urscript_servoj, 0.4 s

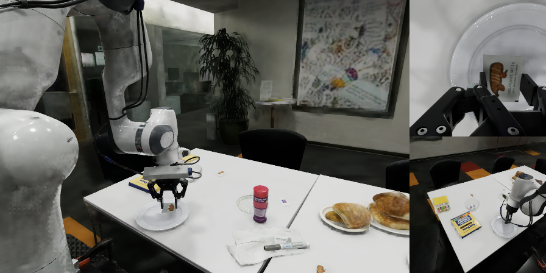R joints 9 21 2 -146 -4 166 -22, 429 87 46, -2 0 -100, -57 82 1, 46. Camera -108 -440 509, 79 54 -28, 56 -83 -3
servoj([0.1573, 0.3634, 0.0291, -2.5505, -0.0636, 2.9030, -0.3801])
rq_move(120)

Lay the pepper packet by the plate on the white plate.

servoj([0.2927, 0.3467, 0.0028, -2.5946, -0.0389, 2.9515, -0.1571])
rq_move(150)
